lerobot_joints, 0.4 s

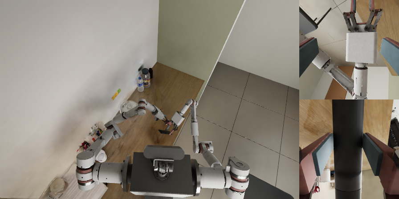R joints 137 -98 -88 -60 33 132 75, 398 -81 81, -50 46 -73, -75 -65 11, 40. L joints -135 -94 146 -114 -50 98 150, 411 -62 272, 3 -58 -82, 84 46 -29, 78. Camera -126 40 1366, 55 3 -84, 5 -100 -1
{"right_j1.pos": 137.2, "right_j2.pos": -98.5, "right_j3.pos": -87.8, "right_j4.pos": -59.5, "right_j5.pos": 32.9, "right_j6.pos": 132.1, "right_j7.pos": 75.1, "right_grip.pos": 51, "left_j1.pos": -134.9, "left_j2.pos": -94.2, "left_j3.pos": 145.9, "left_j4.pos": -113.6, "left_j5.pos": -50.2, "left_j6.pos": 98.0, "left_j7.pos": 149.7, "left_grip.pos": 100}

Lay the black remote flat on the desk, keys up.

{"right_j1.pos": 129.8, "right_j2.pos": -98.5, "right_j3.pos": -66.3, "right_j4.pos": -48.9, "right_j5.pos": 53.4, "right_j6.pos": 132.5, "right_j7.pos": 89.2, "right_grip.pos": 0, "left_j1.pos": -134.9, "left_j2.pos": -94.2, "left_j3.pos": 145.9, "left_j4.pos": -113.6, "left_j5.pos": -50.2, "left_j6.pos": 98.0, "left_j7.pos": 149.7, "left_grip.pos": 100}
